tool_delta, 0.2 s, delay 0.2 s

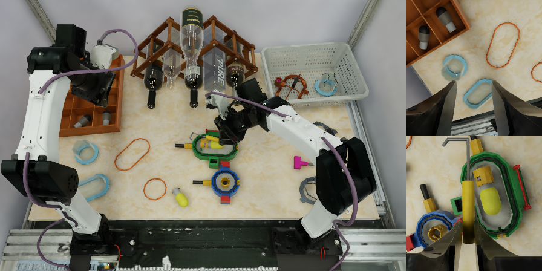R 25 833 448, -69 71 11, 36 21 91, 14. L -330 693 511, 9 91 42, 90 11 -42, 43. Camera 957, -3 87 48, 100 4 0

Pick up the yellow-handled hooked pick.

R518445527522490503486 L497534498494511524501
